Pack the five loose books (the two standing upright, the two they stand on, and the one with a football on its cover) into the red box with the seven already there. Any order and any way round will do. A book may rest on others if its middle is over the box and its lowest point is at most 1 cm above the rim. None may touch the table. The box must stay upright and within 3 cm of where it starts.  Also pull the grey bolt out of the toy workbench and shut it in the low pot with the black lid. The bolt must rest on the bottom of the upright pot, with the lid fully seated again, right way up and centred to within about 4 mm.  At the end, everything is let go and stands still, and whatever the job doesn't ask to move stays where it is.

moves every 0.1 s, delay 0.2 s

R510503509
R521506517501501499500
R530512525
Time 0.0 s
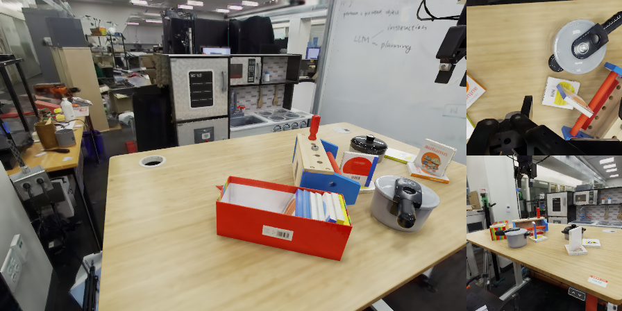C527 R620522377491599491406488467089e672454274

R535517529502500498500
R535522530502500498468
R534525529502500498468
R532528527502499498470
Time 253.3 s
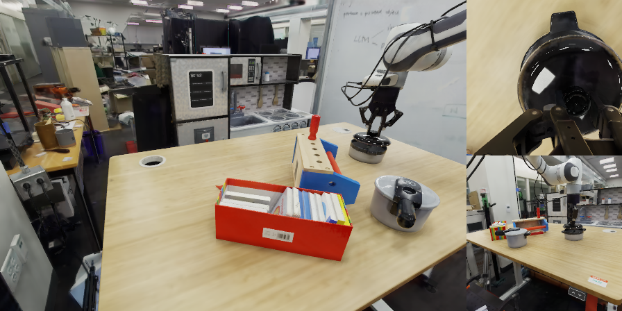C527 R631575447499600497590499457030e663479337

R502509506
R502509506503500499490
R502508505503500499490
R503507505503500499490
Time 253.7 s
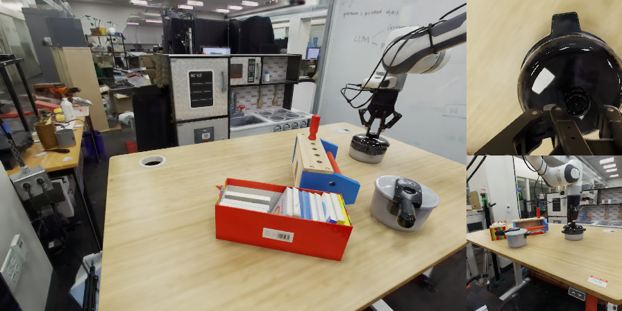C527 R631577448499600497590500457030e663480337

R503507504503500499490
R503505504
R503504503
R503504503
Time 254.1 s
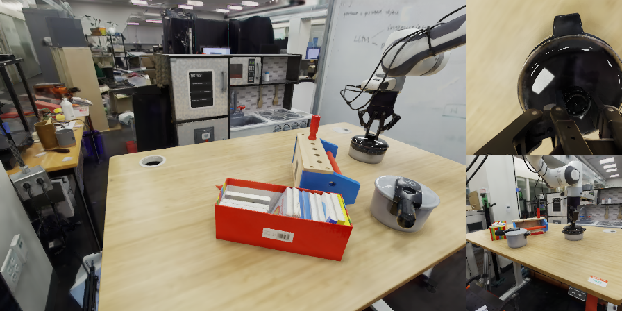C527 R631579448499600498590500456030e663480338

R503503503
R503503503
R504503501
R504503500
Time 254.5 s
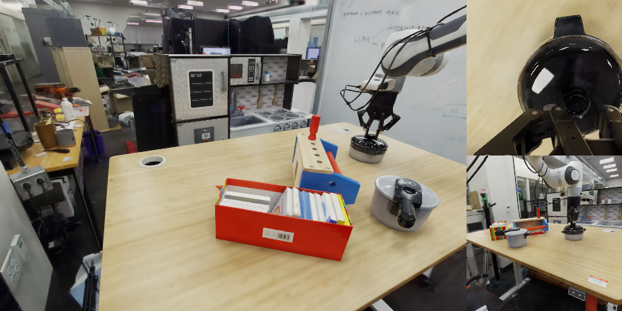C527 R631579449498600499590501456030e663480338

R503501499
R502499498
R501499498
R501499498
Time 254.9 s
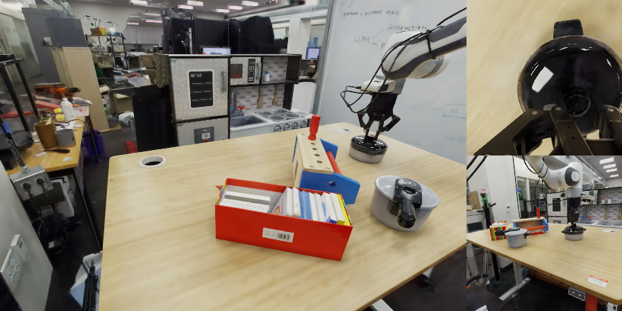C527 R631580450499600500590501456030e663480338

R501498498
R501498498
R501498498
R500498499
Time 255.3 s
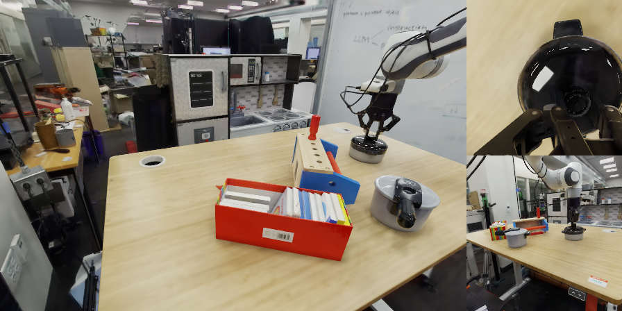C527 R631580449500600500590500457030e663480338

hold
hold
hold
hold
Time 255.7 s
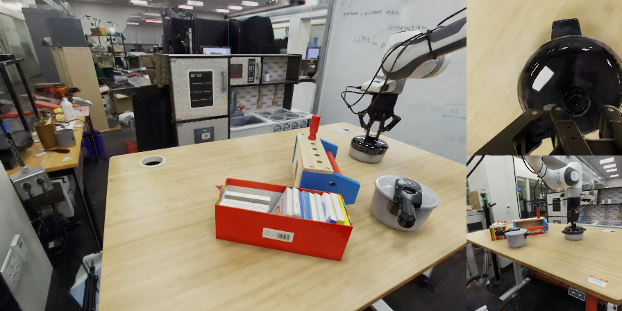C527 R632580449500600500590500457030e663480337

R499502500
R499503500
R500504500
R500505500
R500504501
R500503501
R499503501
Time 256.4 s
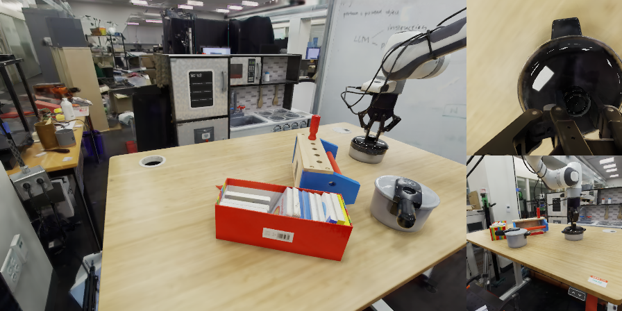C527 R632580449500600500590500457030e663480337

R499503501
R500503501
R500503501
R499503501
R499503501
R499503501
R499503501
R499503501
R499503501
R499503501
R499501501
R499500501
R499500501500500500529
R499500501500500500529
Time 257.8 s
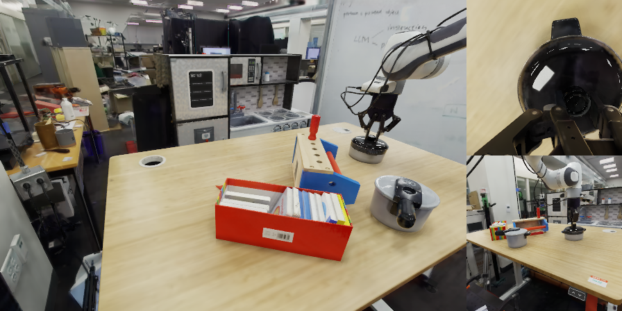C527 R632580449500600500590500457030e663480337

R499500501500500500529
R500499501499500500521
R501498501500500500512
R501496501
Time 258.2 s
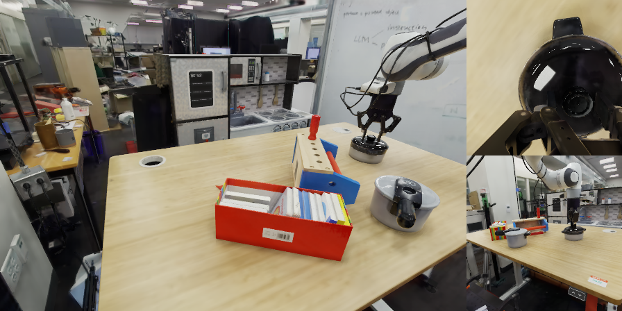C527 R631581449500600500590500457050e663480338

R501495502
R501495502
R501495501
R501496501
R501497500
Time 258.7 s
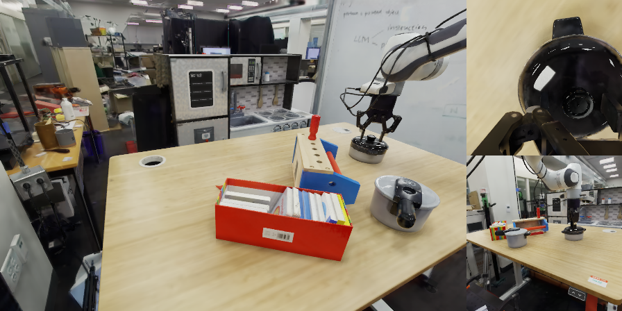C527 R631581449500600500590500457058e663480338

R501498499
R501499498
R501487498
R501474498
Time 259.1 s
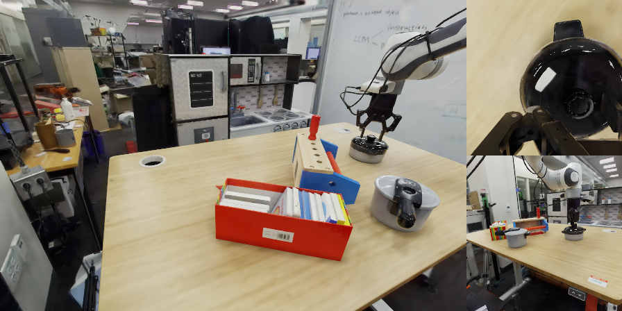C527 R631580450500600501590501456058e663480338

R501463498
R501457498
R499455497
R498457497
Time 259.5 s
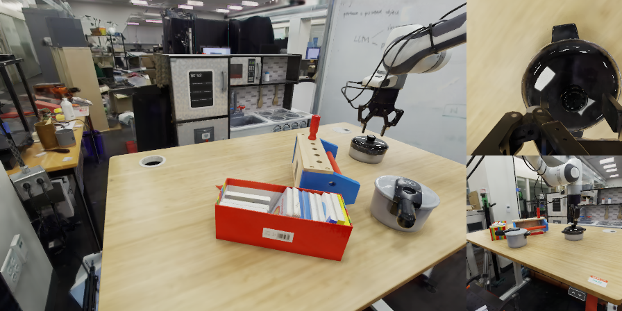C527 R632574450501600501590500456058e663479336

R496472496
R495485496498499502500
R494497496497499502500
R494502496497499502500
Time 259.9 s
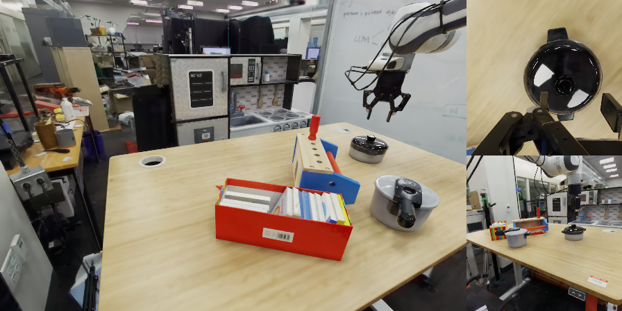C527 R633562450502600502590499456058e662476334

R494503497498499502500
R494503498498499503500
R494503499498499503500
R495503500
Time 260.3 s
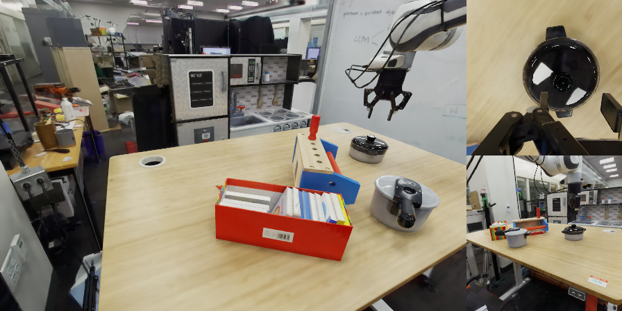C527 R633561450502600501590499456058e662476334

R498502501
R499501502
hold
hold
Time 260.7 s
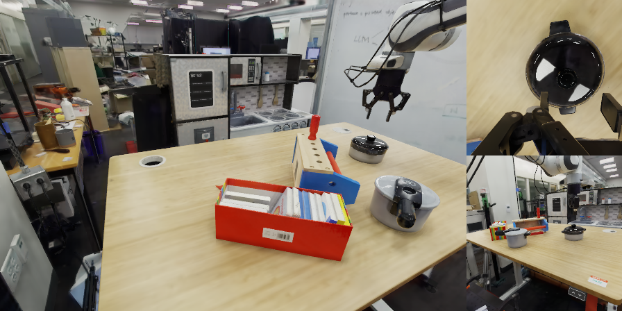C527 R632562449500600500590500456058e662476334

hold
hold
hold
hold
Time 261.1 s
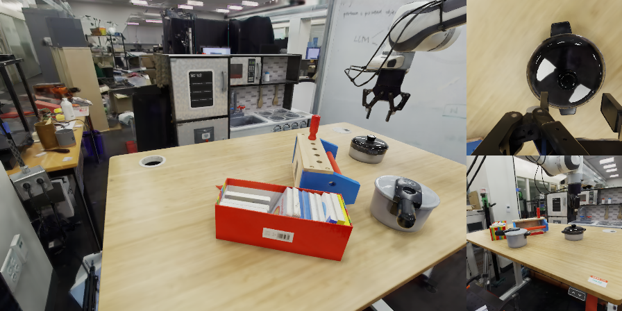C527 R632562450499600500590500456058e663477335

hold
hold
hold
hold
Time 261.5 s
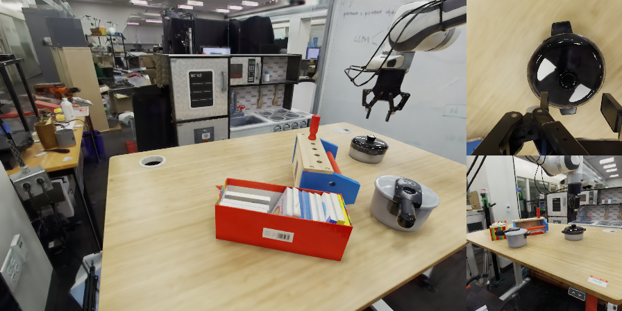C527 R632561450499600500590500456058e663477335

hold
hold
hold
hold
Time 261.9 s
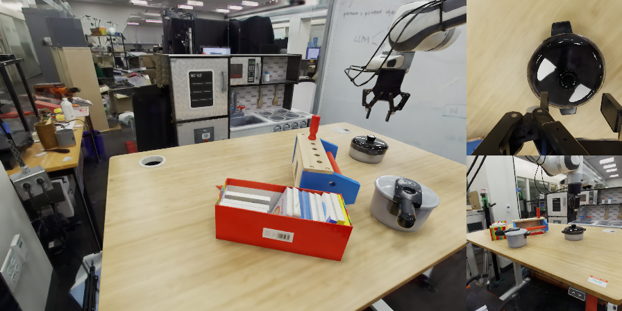C527 R632561450499600500590500456058e663477335

hold
hold
hold
hold
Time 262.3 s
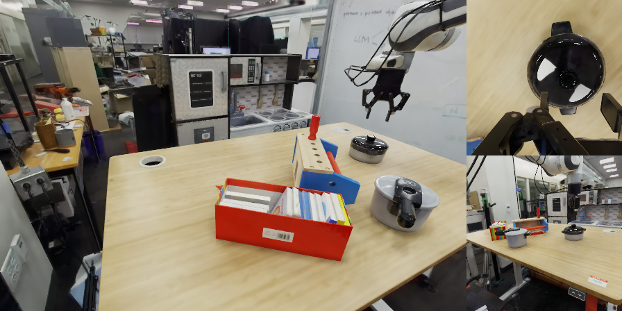C527 R632561450499600500590500456058e663477335

done
